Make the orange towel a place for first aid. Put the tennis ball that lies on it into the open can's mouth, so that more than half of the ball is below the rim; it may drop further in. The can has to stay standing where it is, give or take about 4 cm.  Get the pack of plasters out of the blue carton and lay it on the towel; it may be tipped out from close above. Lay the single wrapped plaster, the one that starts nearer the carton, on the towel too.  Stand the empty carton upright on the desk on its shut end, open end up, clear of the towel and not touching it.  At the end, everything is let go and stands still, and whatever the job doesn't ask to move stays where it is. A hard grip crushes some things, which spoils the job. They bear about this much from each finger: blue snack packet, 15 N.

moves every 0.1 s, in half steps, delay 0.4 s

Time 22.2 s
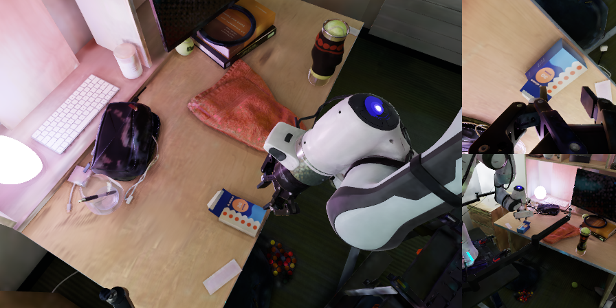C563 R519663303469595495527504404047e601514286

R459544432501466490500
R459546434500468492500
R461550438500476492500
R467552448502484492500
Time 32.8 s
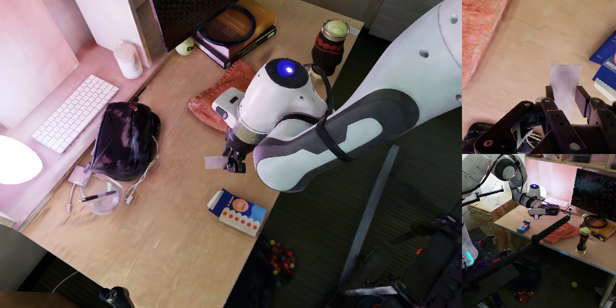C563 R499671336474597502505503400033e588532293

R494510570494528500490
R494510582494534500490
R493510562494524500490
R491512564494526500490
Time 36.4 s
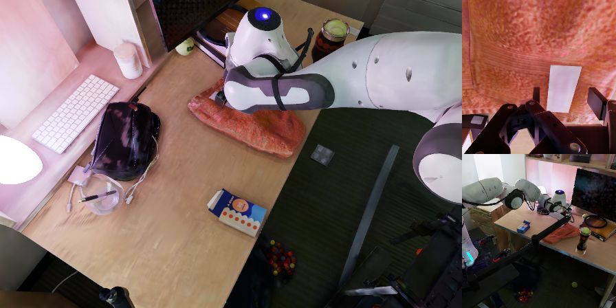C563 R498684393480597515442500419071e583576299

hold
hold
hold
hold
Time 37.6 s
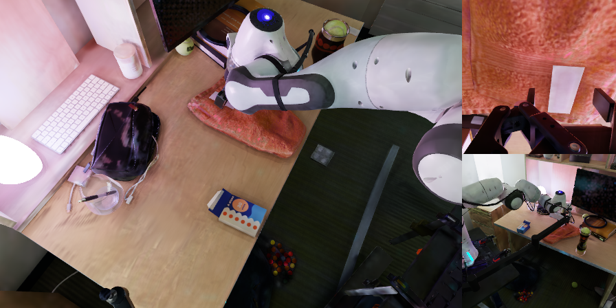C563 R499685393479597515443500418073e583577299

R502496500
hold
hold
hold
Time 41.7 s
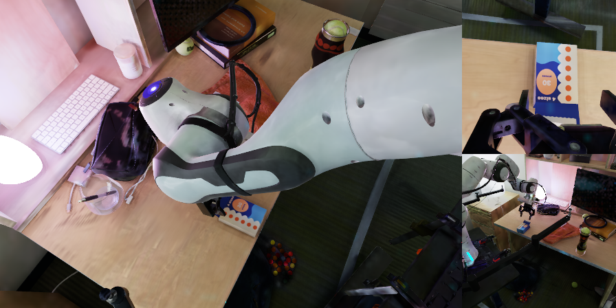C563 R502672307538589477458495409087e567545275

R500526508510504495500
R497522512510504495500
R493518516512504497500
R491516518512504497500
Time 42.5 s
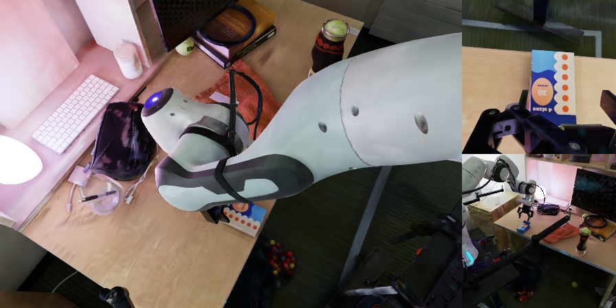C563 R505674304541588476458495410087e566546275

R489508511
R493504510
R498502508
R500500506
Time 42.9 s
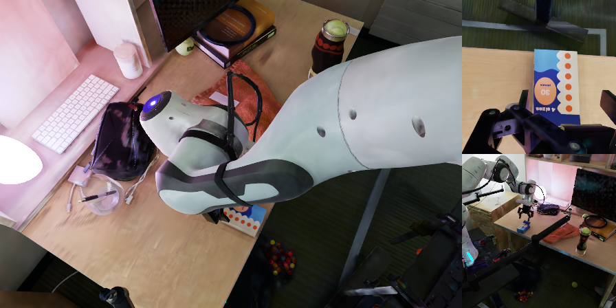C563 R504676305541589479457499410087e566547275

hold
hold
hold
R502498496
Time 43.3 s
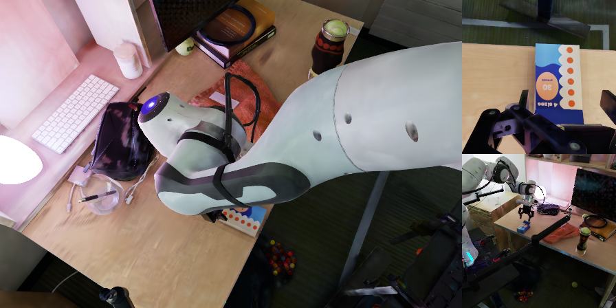C563 R503677307541589480456500410087e565548275

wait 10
R506508496
R510520495
R516542491
R519556489
R516558491500502502500
R514556491
R512548493
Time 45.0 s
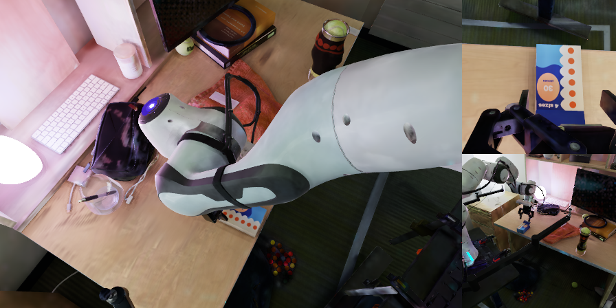C563 R505678306542589480456501410087e565549275

R508540494
R506532496
R502522498
R500520498
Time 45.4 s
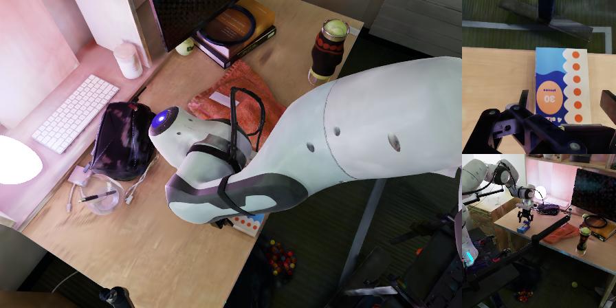C563 R508686304542588480456500410087e565551275

R500520498
R502522496
R502522496
R502520496
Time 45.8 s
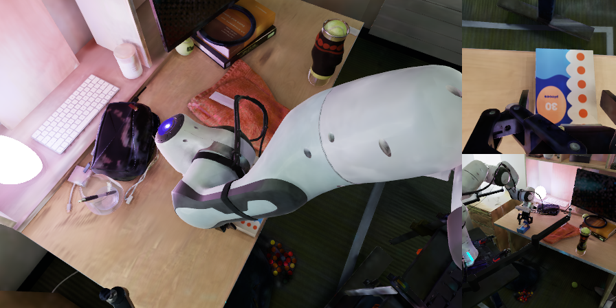C563 R509689304542588480456500410087e564552275

R500518498
R498514500500502502493
R496510500500502502493
R496510500500502502495
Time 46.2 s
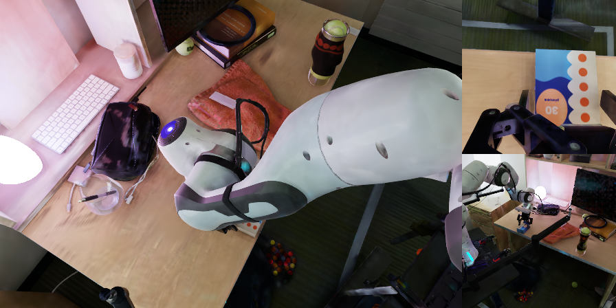C563 R510691303542588480456500410087e564553275

R494508500
R494508500
R494508502
R494506502
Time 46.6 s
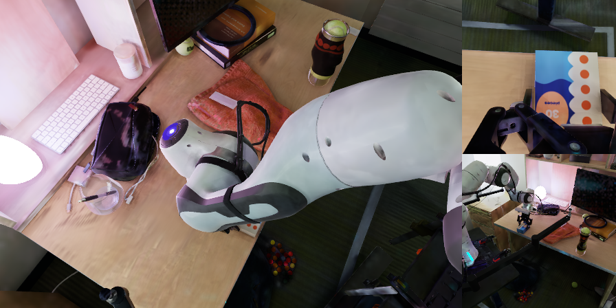C563 R511692303542588480456500410080e564554275

R496504500
R496502500
R496500500
R496500500500502502493
R496500500500502502493
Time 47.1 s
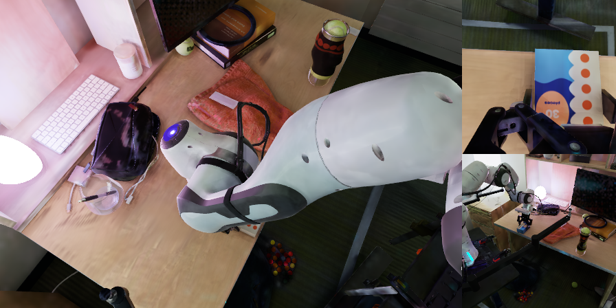C563 R511693303542589480456500410080e564554275

R498498500500502500495
R498498498
hold
hold
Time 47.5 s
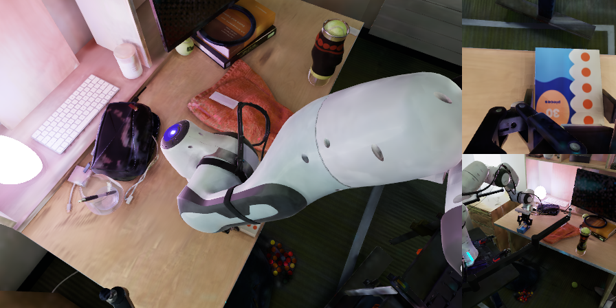C563 R510693303541589480456500410073e564554275

hold
hold
hold
hold
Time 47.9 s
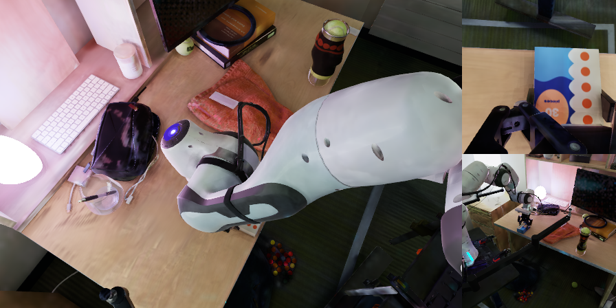C563 R510693303541589480455501411073e564554275

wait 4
R502500500498500500506
R502500500498500500506
R502500500500500500505
hold
hold
hold
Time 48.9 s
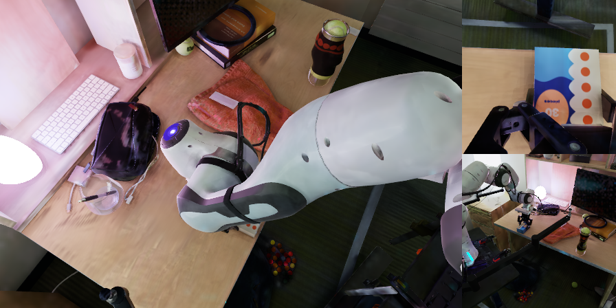C563 R510693303541589479455500411080e564554276

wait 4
R500500500500500500493
R500500500500500500493
R500500500500500500495
hold
hold
hold
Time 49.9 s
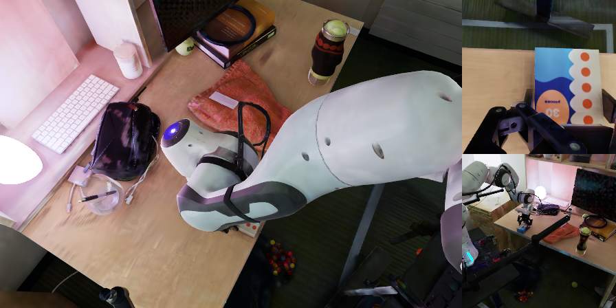C563 R510693303541589479455500411073e564554276

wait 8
R500490500500498500500
R500480500500496502500
R505454510502488502500
R511430523502480502500
R525408553502468502500
R544396580502456498500
R557402593502454496500
R561414595500454496500
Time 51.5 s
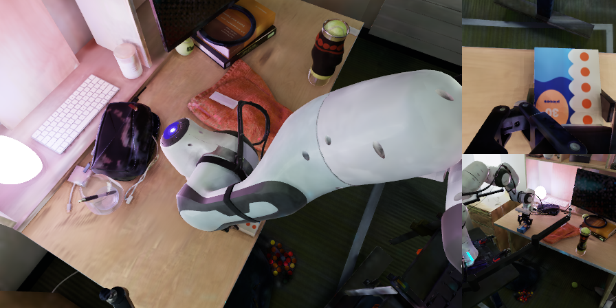C563 R509691304540589480457499410073e565552276

R560428587500456496500
R560444587500456494500
R558456587502456494500
R556464587502458494500
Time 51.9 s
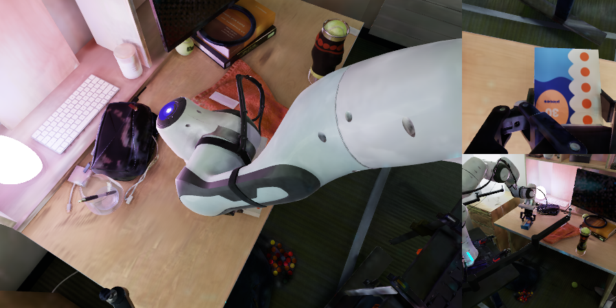C563 R512679316543590488475499403073e567546276

R553470589502458494500
R551474593502458494500
R547478595502458496500
R543482598502458498500
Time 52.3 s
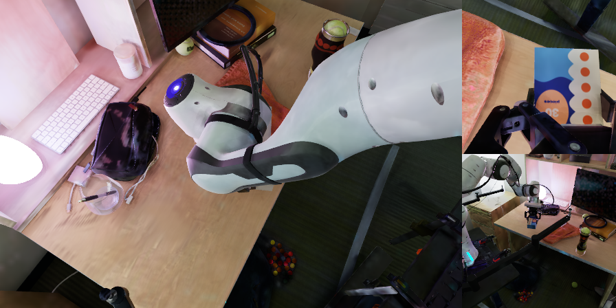C563 R518674329545589496494499400073e570542279

R541482600504456498500
R541484600504456498500
R541484598504456498500
R541486596502456498500
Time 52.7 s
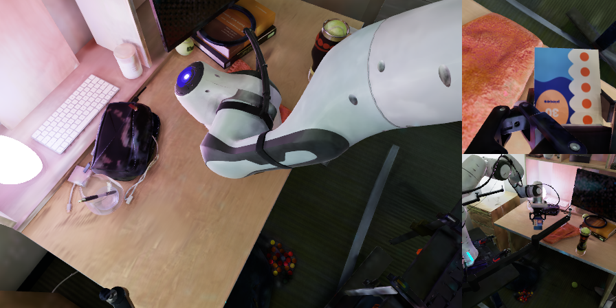C563 R525672341548588505511499401073e572542281

R539486594502458496500
R539488596502456494500
R535490594504456494500
R530494588506458494500
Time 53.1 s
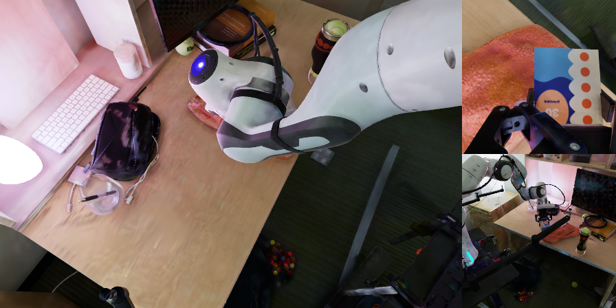C563 R531671358547587515532500405073e575542285

R526498575506462492500
R521500563506466492500
R515500553506470492500
R512500547506472494500
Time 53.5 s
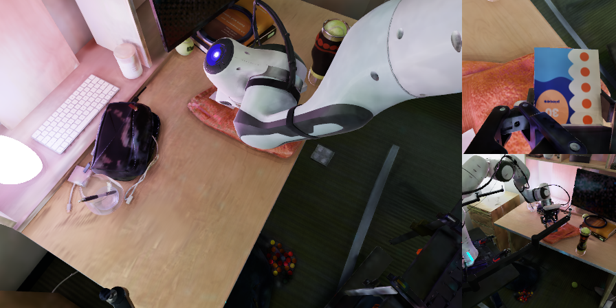C563 R537669370546585525548500412073e577542287

R508500540504476494500
R506498534504480496500
R504498532504482496500
R504498532504482498500
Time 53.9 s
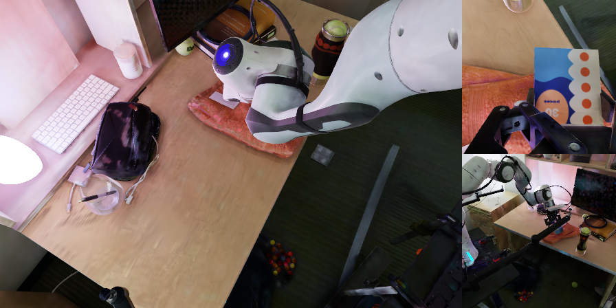C563 R539670377546583532558500418073e577543289

R504498534504482498500
R504500534504482498500
R503500526504486498500
R501500520502488498500
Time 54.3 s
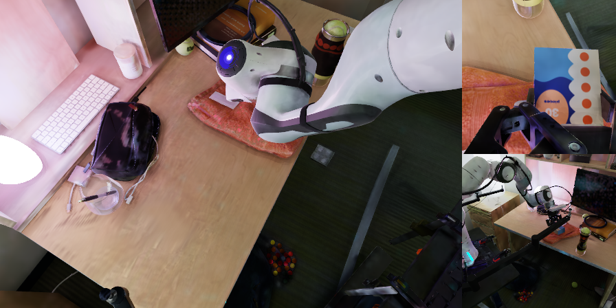C563 R540670380546582535562499421073e578544289

R499500516502490500500
R497498516502490500500
R497498516502490500500
R497498516502490500500
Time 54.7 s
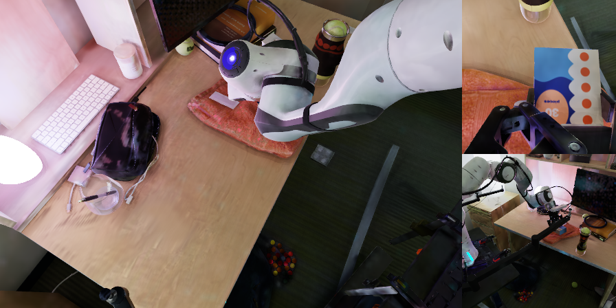C563 R541670382546581537564499423073e578544289

R499500512502492500500
R500500508
hold
hold
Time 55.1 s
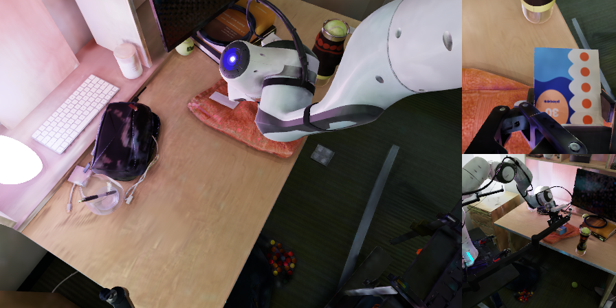C563 R541670383545581538566499425073e578544289

hold
R500500496
R500500496
R500500496
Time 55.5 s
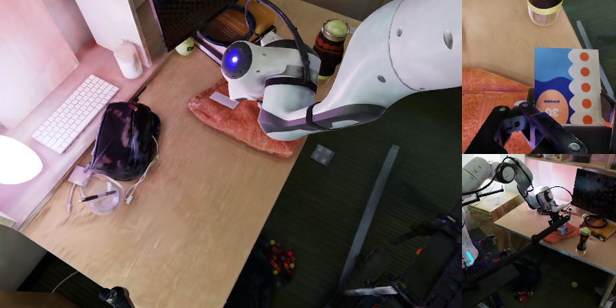C563 R541670384544580540568500426073e578544290

R500500496
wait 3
R498500496504502496500
R498500496506502492500
R496502494517502481500
R496504494526504471500
R492500496536504464500
R484496499542502460500
R480488503544502460500
R478482507544502460500
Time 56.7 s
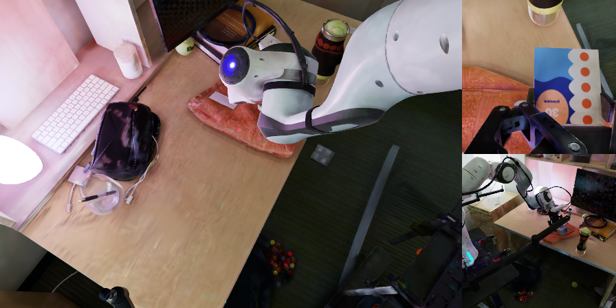C563 R541670382548577543568498427073e575546288

R479480511538502468500
R481482515531502476500
R487486517523502485500
R491488520516504493500
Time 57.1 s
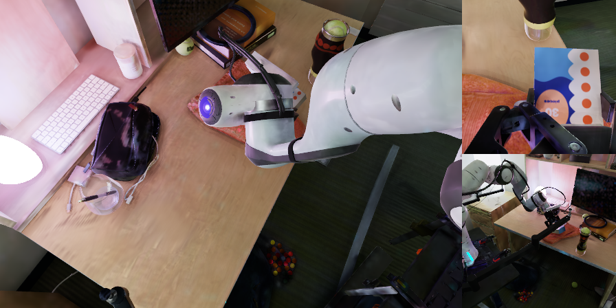C563 R540670379561558554568497427073e568553281

R493488518512504497500
R493486516510504497500
R499484516510504499500
R503486516508502498500
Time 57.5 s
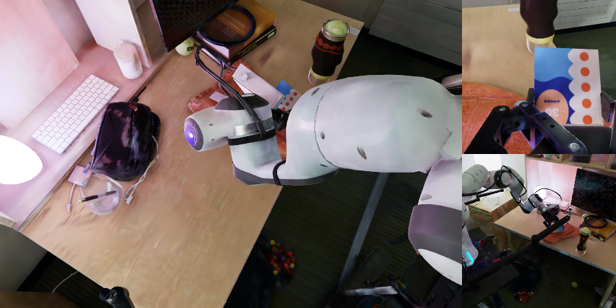C563 R539669379565547559568497427073e564561278

R517484523
R529478530
R540474536
R548474539
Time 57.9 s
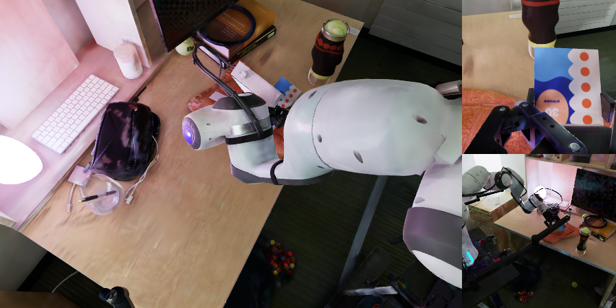C563 R539668381566545560568499426073e564562278

R556480543
R560482541
R562482539494500506500
R560480537492500506500
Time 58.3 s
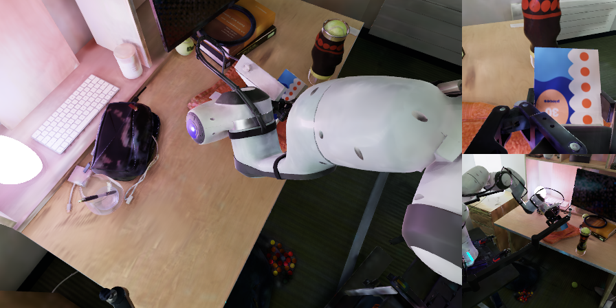C563 R543664387567541561567500426073e565562279

R551466529487500509500
R543454520483498513500
R530450510483498513500
R522450497483498513500
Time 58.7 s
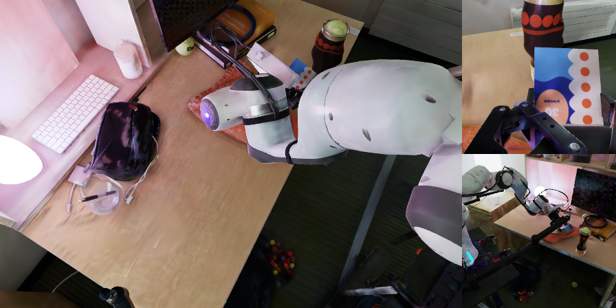C563 R551662395568541561567501426073e568560283

R507468474483498513500
R494488454483496511500
R476504425479496513500
R465512406477496515500
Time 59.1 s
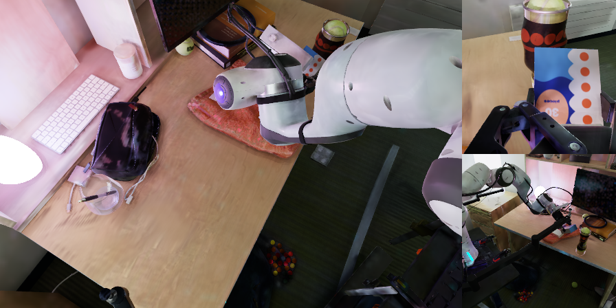C563 R556655401566546560566502425073e571553285

R461510402479496517500
R459506396479498517500
R462504392479500519500
R462506388479500521500
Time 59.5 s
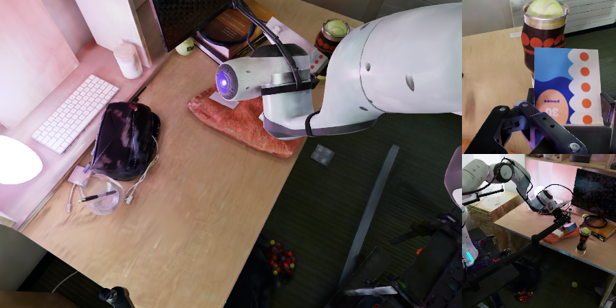C563 R553655396563551558568501426073e572547284

R460506386479500521500
R460506384479502521500
R460506384479502521500
R460506384479502521500
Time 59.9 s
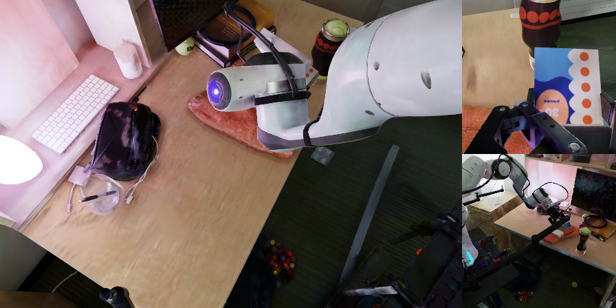C563 R545657385558559556570500428073e572542281

R460504384479502521500
R462504386479502521500
R476500413485502515500
R480498419485502515500
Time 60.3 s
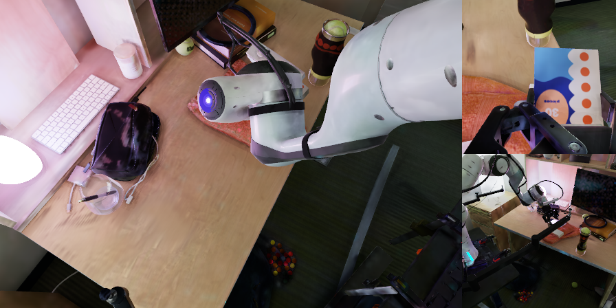C563 R536659370552568552571500429073e572536278

R482500425487502515500
R482500425485502515500
R484498429487502513500
R487496435487502511500
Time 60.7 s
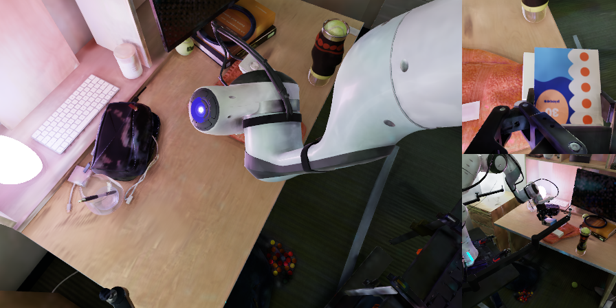C563 R531660360548574548571500430073e573533276

R491496443489502509500
R495496448489504509500
R494496452491504510500
R494496452491504510500
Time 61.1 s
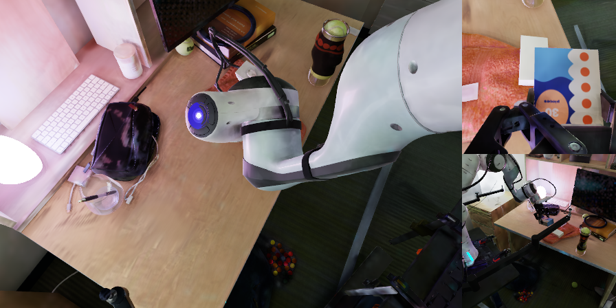C563 R527661354545577546572500430073e573531275

R494494452491502510500
R494494452491502510500
R498492458492502508500
R502492462494504506500
